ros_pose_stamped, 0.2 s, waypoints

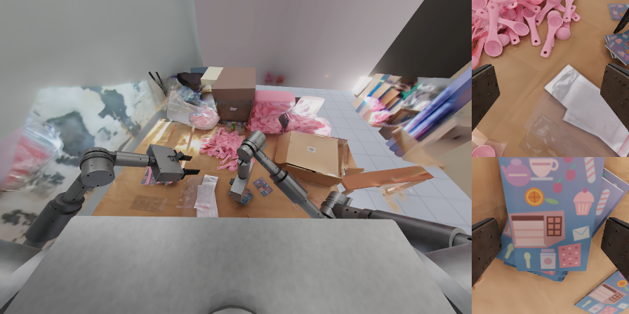R 334 -31 29, 0 -1 -100, 93 -36 0, 78. L 408 190 148, 39 -59 -71, -83 -56 1, 78. Base. Head 0 52. Camera 83 0 637, 61 0 -79, 1 -100 1
right_pose: {position: {x: 0.3337, y: -0.0309, z: 0.0295}, orientation: {x: 0.824, y: 0.567, z: -0.004, w: 0.002}}
right_gripper: {position: 0.0779}
left_pose: {position: {x: 0.4082, y: 0.1905, z: 0.1480}, orientation: {x: 0.817, y: -0.432, z: 0.337, w: 0.183}}
left_gripper: {position: 0.0780}
base: {forward: 0.0000, left: 0.0000, turn_left: 0.000}
head: {pan: 0.000, tilt: 0.899}

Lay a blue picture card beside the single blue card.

right_pose: {position: {x: 0.3336, y: -0.0309, z: 0.0295}, orientation: {x: 0.824, y: 0.567, z: -0.003, w: 0.003}}
right_gripper: {position: 0.0575}
left_pose: {position: {x: 0.4082, y: 0.1905, z: 0.1480}, orientation: {x: 0.816, y: -0.432, z: 0.337, w: 0.182}}
base: {forward: -0.0008, left: 0.0002, turn_left: 0.001}
head: {pan: 0.000, tilt: 0.894}
